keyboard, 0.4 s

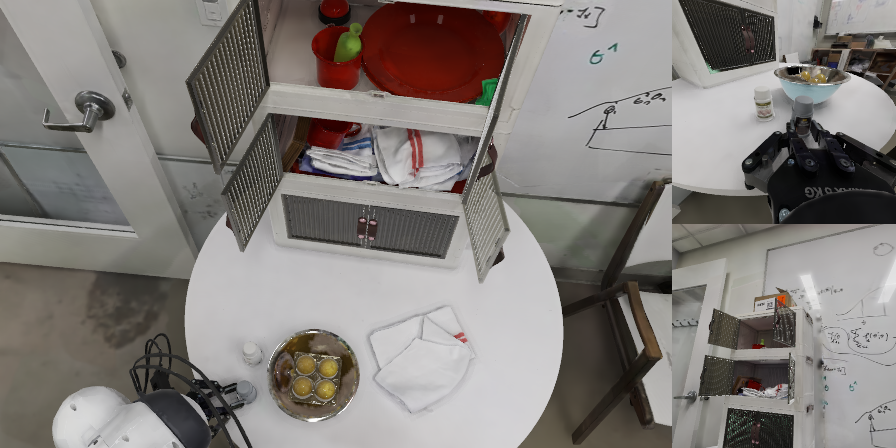R -217 1289 303, 86 29 42, 44 1 -90, 31. Camera 1315, 0 87 50, 100 0 0

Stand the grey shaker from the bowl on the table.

> z25
